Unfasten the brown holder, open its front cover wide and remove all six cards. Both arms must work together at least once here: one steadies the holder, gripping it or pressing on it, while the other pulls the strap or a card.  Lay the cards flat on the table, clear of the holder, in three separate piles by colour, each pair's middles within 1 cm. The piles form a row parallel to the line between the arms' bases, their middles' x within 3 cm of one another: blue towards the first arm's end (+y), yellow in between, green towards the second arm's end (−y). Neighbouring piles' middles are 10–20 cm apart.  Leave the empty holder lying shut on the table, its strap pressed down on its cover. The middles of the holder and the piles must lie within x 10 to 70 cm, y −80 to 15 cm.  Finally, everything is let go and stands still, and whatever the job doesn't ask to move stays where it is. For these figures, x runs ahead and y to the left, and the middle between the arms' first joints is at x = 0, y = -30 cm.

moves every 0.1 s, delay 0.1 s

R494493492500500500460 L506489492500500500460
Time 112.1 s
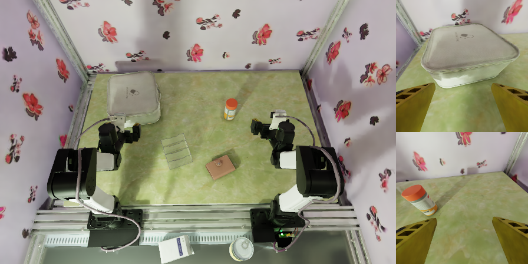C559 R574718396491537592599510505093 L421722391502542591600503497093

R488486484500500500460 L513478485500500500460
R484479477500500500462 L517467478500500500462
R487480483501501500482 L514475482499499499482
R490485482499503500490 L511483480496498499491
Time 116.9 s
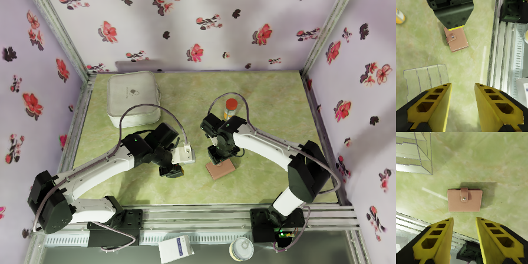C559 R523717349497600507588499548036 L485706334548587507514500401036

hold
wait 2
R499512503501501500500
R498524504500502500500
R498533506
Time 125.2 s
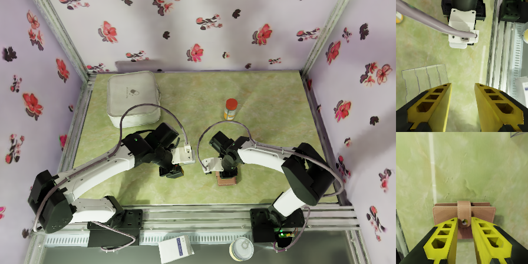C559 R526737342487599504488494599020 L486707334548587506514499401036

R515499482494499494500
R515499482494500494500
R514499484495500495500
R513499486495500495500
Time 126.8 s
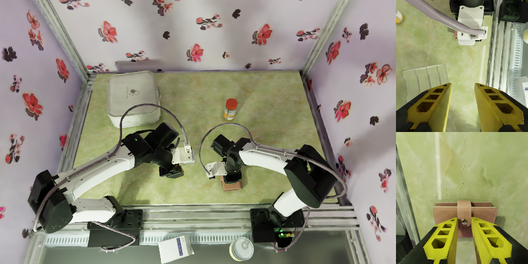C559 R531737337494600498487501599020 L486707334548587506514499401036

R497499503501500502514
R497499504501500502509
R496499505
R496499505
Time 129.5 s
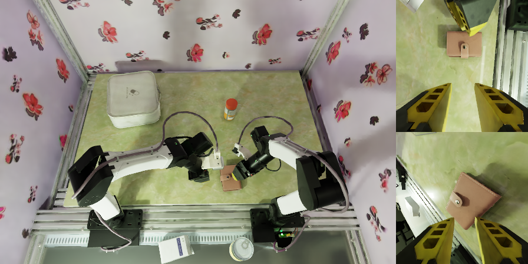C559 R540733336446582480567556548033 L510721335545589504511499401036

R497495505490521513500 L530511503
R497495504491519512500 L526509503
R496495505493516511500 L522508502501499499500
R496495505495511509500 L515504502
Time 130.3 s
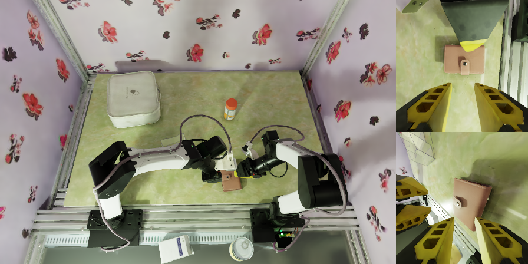C559 R540732336430570487569571516033 L522726336545589504511500401036

R498497503497507507500 L511505500
R498497503497507507500 L511505500
R498497504497506506500 L510504500
R497497503498504505500 L507503499
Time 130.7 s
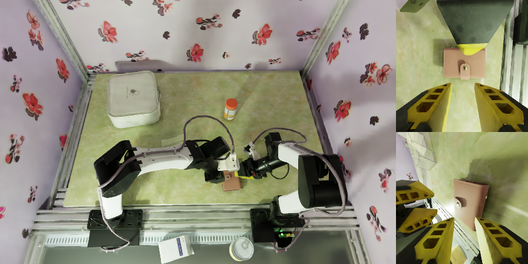C559 R541732336427568489567573510033 L524727336545589504510500401036

R497498503499503504500 L505502499
R497498502499502504500 L504501500
R498499502500502504500 L504501500
R498498502500502504500 L503502500
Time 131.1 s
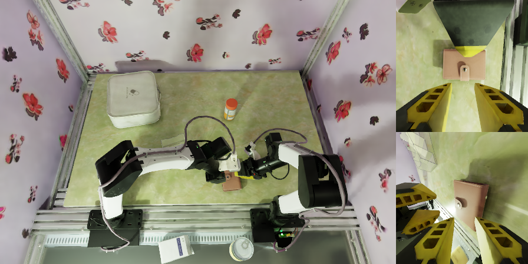C559 R540731337426567490566575508033 L525727336546589505511500401036

R498499502500501503500 L502502499
L501501499
hold
hold
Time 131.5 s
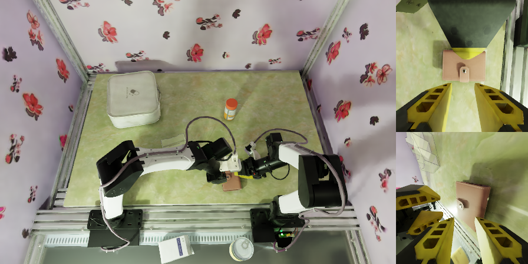C559 R540731337424565491564576508033 L525727336546589505512500401036

hold
hold
hold
hold
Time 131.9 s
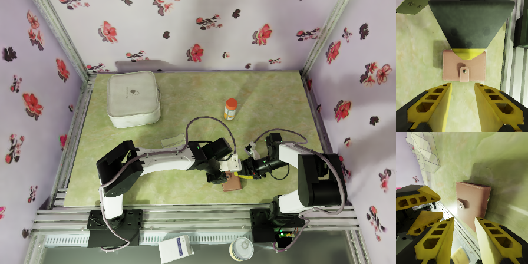C559 R540731337424564491564576507033 L526727336546589505512500401036

hold
R494506499500502500466 L502506500
R487513498500503500466 L505511500
R488514498500503500487 L507515500500501500500
R491509502 L508516500
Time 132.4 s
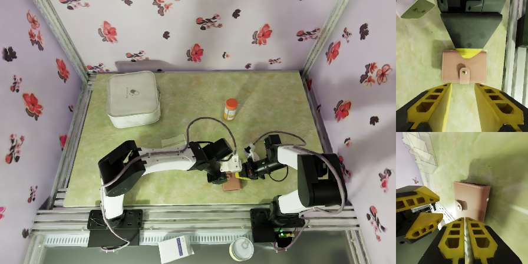C559 R538735335424565491565576504000 L526730336545589505512499401036

R496505507503501500500 L508513500500502500500
R497505505 L508511501
R501509499500499497500 L507507501
R503511496499499495500 L506505500
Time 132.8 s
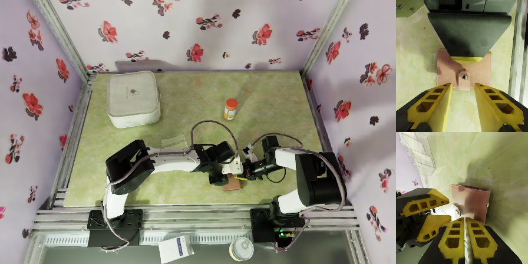C559 R537736337424565493564576504000 L528735336544590504511499401036

R504511495499499494500 L504502499
R505512495499499493500 L503502500
R507513495500499492500 L502502500
R508515494499499490500 L502503500
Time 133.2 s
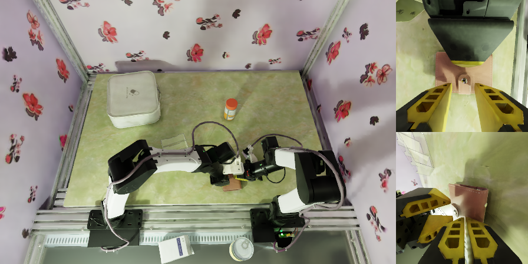C559 R537737337424565493565576503000 L529736336545589504511499401036

R509517493499499489500 L501503499
R509517493499499489500 L502504499
R509516493499499490500 L502504499
R509516493499499490500 L501504499
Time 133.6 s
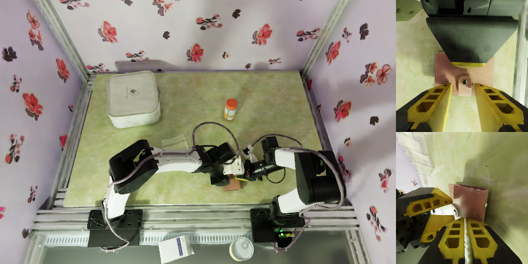C559 R537737337424565493565576503000 L530737336545589504511499401036

R509516493499499490500 L501503500
R509516492499499490500 L500502500
R509516492498499490500 L500502499
R509516492498499490500 L499502499
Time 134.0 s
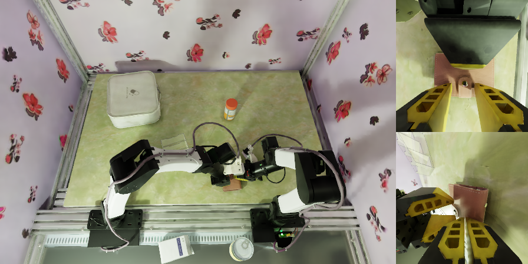C559 R537737337424565493565576503000 L530737337545589504510500401036

R509516492498499490500 L500502499
R509516493499499490500 L500502499
R509516493499499490500 L499502499
R509516493499499490500 L499502499
R509516493498499490500 L499502499
R509516493498499490500 L499502499
R509516493498499490500 L499502499
R509516493499499490500 L499502499
R509516493499499490500 L499502499
R509516493499499490500 L499502499
R509516493499499490500 L499502499
R509516493499499490500 L499502499
R509516493498499490500 L499502499
R509516493498499490500 L499502499
R509516493498499490500 L499502499
R509516493499499490500 L499502499
R509516493499499490500 L499502499
R509516493499499490500
R509516493499499490500 L499501499500500500494
R509516493498499490500 L499501498500500500494
R509516493498499490500 L499501499500500500488
R509516493499499490500 L498501499500500501488
R509516493499499490500 L497501500500500501488
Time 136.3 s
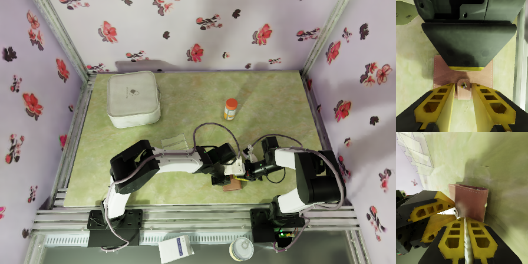C559 R537737337424565493565576503000 L531737336546589504510500400024

R509516493499499490500 L496501500500500501488
R509516493499499490500 L496501500500499501489
R509516493498499490500 L496501500500499501494
R509516493498499490500 L496501500500499501494
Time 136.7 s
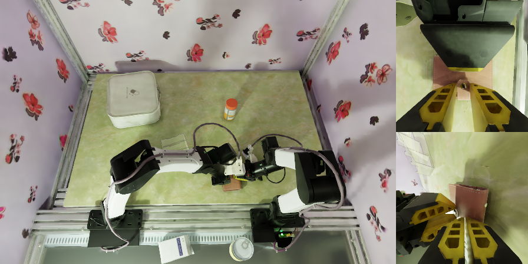C559 R537737337424565493565576503000 L531737336547588504509500400020

R509516493499499490500 L496501500500499501494
R509516493499499490500 L497499500501499493504
R509516493499499490500 L498496500501499485500
R509516493498499490500 L497494500502500478500
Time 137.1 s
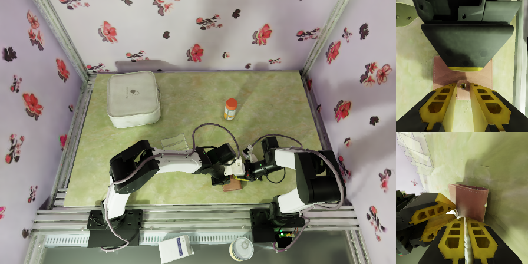C559 R537737337424565493565576503000 L531737336550587505510500400020

R509516493498499490500 L497493500501500476500
R509516493499499490500 L497492500501501475500
R509516493499499490500 L497492499501501475500
R509516493499499490500 L497492498501501474500
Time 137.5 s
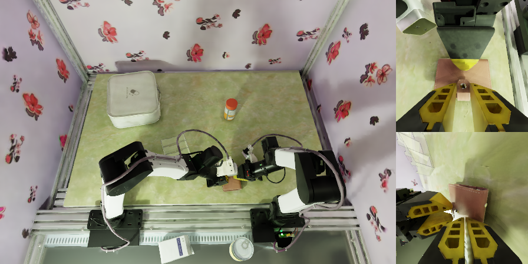C559 R537737337424565493565576503000 L530735336572569508510501401020

R509516493499499490500 L496492497501502474500
R509516493498499490500 L497493498500501481500
R509516493498499490500 L499494498499502489500
R509516493499499490500 L500496498499502495500
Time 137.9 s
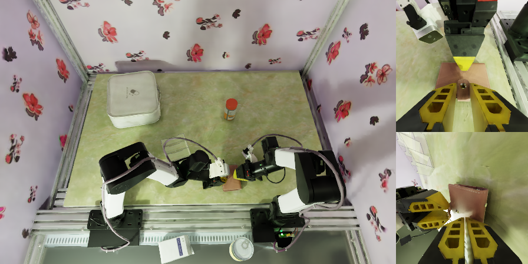C559 R537737337424564493564576503000 L529734336584554510511501401020

R509516493499499490500 L500497498499502498500
R509516493499499490500 L500497498499502498500
R509516493499499490500 L500497498
R509516493499499490500 L500497498
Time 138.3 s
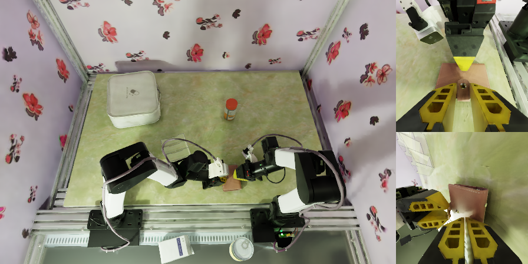C559 R537737337424564493564576503000 L529734336585552510511501401020

R509516493498499490500 L500497498
R509516493498499490500 L500497498
R509516493498499490500 L500497498
R509516493499499490500 L501497498
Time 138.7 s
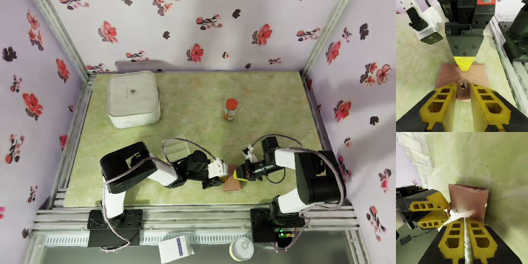C559 R537737337424564493564576503000 L529734336585552509510500401020

R509516493499499490500 L501498498
R509516493499499489500 L501498498
R509516493498499489500 L501498498
R509516493499499490500 L501498498
R509516493499499490500 L501498498
R509516493499499489500 L500498498
R509516493499499489500
R509516493499499489500
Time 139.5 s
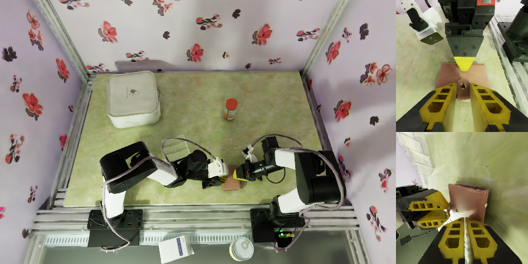C559 R537737337424564493564577503000 L529734336585551509510500400020

R509516493499499489500 L496497499499500501509
R509516493499499489500 L493495499499500502500
R509516493499499489500 L489493499499500503500
R509516493499498489500 L486492497499500504500
R510516493499498489500 L483495497499500505500
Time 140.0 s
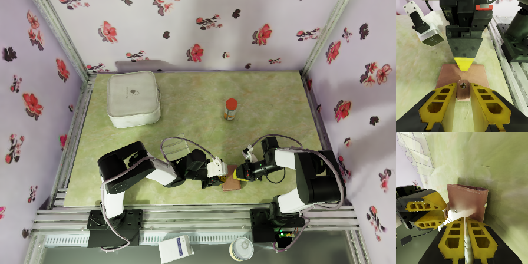C559 R537736337424564493564577503000 L527732336586551508510499400021

R510516493499498489500 L482499497500500506500
R510516494499499489500 L482502497500500506500
R510516494499499489500 L483504497501501507500
R510516494499499489500 L485505498501501506500
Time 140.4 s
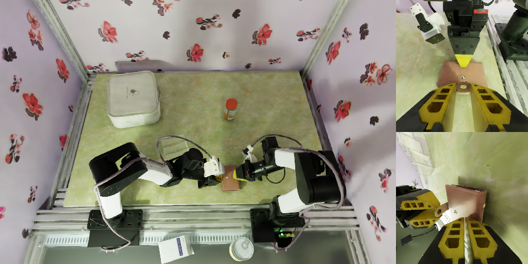C559 R537736336424564493564577503000 L524731335584553507510498400021

R510516494499499489500 L486506499501500506500
R510516494499499489500 L485508499501500506500
R510516494499499489500 L486508499501500507500
R510516494499499489500 L486508500501500506500
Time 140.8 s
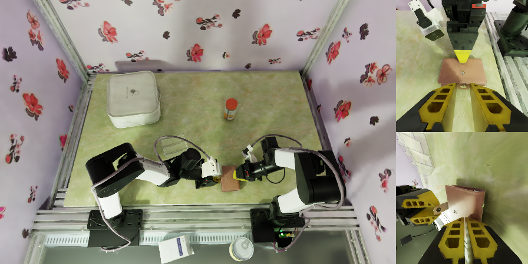C559 R537737336424564493564577503000 L522731335584554506509498400021

R510516494499499489500 L486510500501499506500
R510516494499499489500 L487509500501499505500
R510516494499499489500 L489508501501499505500
R510516494499499489500 L492505502501499504500
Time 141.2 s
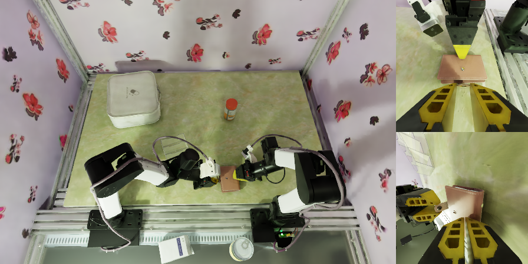C559 R537737336424564493564577503000 L520733334583556506508498400021

R510516495499499489500 L493505502502499504500
R510516494499499489500 L493505502502498504500
R510516494499499489500 L493505502501498504500
R510516494499499489500 L494505502501498504500
R511516494499499489500 L495504502501498504500
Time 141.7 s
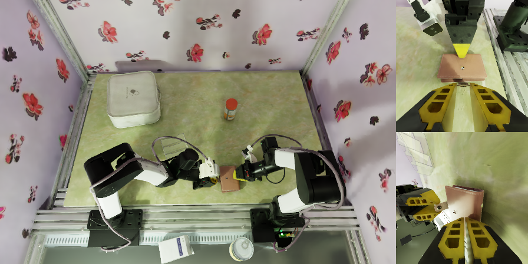C559 R537737336424564493564577503000 L519733334583556505508498400020

R511516494499499489500 L496504502501498503500
R510516494499499489500 L497503502501498502500
R510516494499499489500 L498503503
R510516494499499489500 L498502503
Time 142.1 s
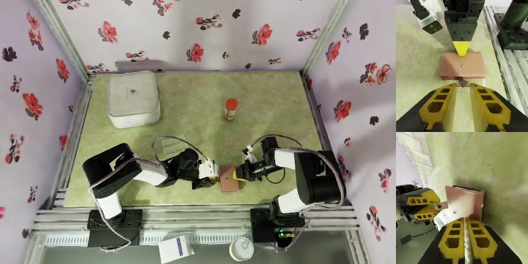C559 R537737336424564493564577503000 L518733334582557506508499400020

R511516495499499489500 L499502503
R511516494499499489500 L499502502
R510516494499499489500 L499502502
R510516494499499489500 L500502502
R511516494499499489500 L500501502
R511516494499499489500
R510516494499499489500
R510516494499499489500
R508511496499499492500 L500501501500500500514
R505506497500499495500 L500501501500500500512
R503502499500500497500 L501493500500500499506
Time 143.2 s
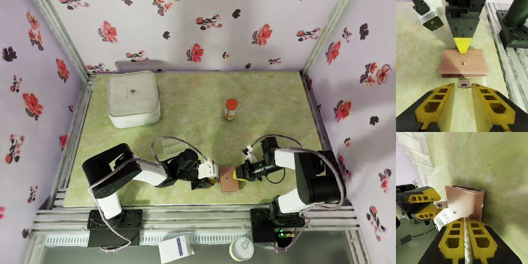C559 R537737336424564493564577503000 L517735334580560507510499400029

R500497500500500500500 L503484500
R513491503 L504483493501501497500
R525485505500500498500 L507481486502501496500
R537483507501499496500 L508485482502501495500
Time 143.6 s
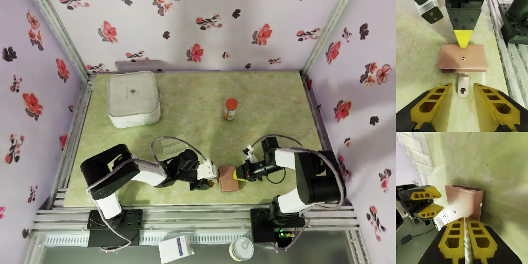C559 R540736337423564494564577501000 L516735333578562508511499401032

R542485505502496494500 L509491479501501495500
R540490498501494494500 L509492483500500494500
R541493493499492494500 L511486492500499493500
R541493492499491494500 L514481499501498491500
